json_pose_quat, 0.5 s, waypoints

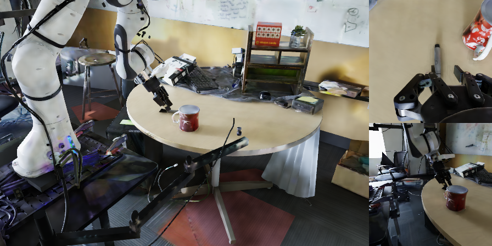R 549 -76 42, 26 -52 -82, -88 -47 2, 48. Camera -433 -858 656, 71 50 -49, 57 -82 0
{"arm": {"position": [0.549, -0.076, 0.042], "rotation": [0.164, 0.817, -0.490, 0.256], "gripper": 0.048}}

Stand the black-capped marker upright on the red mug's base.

{"arm": {"position": [0.562, -0.080, 0.018], "rotation": [0.155, 0.816, -0.494, 0.259]}}
